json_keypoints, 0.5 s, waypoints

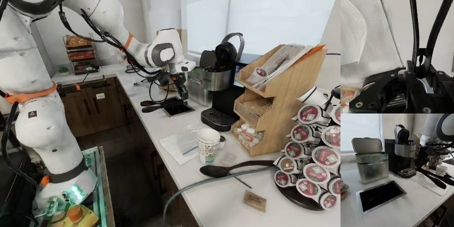R 553 98 144, 19 -4 -98, 20 98 0, 19. Camera 186 -560 496, 34 80 -48, 90 -42 -6
{"arm": {"points": [529.3, 103.2, 261.5, 548.6, 79.4, 143.9, 556.4, 117.6, 143.9]}}

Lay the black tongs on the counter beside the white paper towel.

{"arm": {"points": [550.2, 118.1, 158.6, 573.9, 102.6, 41.5, 578.1, 122.3, 41.5]}}
